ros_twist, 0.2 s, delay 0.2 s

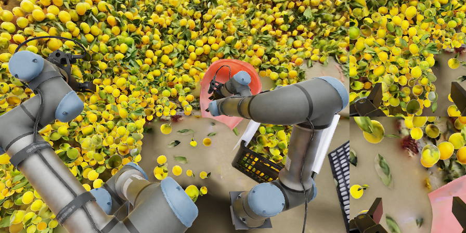R 577 -192 223, 14 42 -89, 95 -32 0, 88. L 378 376 609, 47 -2 -88, 0 -100 2, 87. Camera -159 30 1239, 55 -2 -84, -3 -100 0

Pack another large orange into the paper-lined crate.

right_twist: {linear: {x: -0.093, y: 0.318, z: -0.191}, angular: {x: 0.10, y: -0.02, z: -0.05}}
right_gripper: {position: 0.087}
left_twist: {linear: {x: 0.000, y: 0.000, z: 0.000}, angular: {x: 0.00, y: 0.00, z: 0.00}}
left_gripper: {position: 0.087}
